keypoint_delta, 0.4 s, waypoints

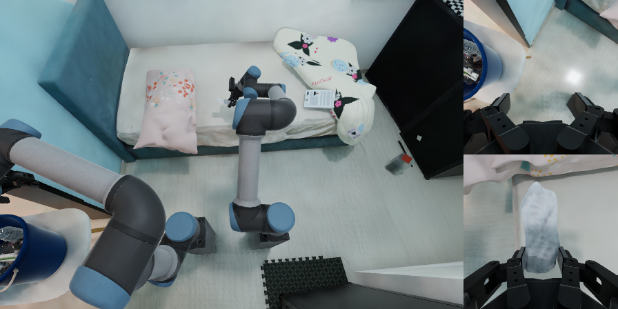R -27 1069 936, -49 87 2, 3 0 100, 41. L -717 677 213, -8 99 11, 82 0 57, 85. Camera 1231, -1 89 46, 100 1 0

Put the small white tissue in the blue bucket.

R501506500501500538498501458 L500500500504500502496500497
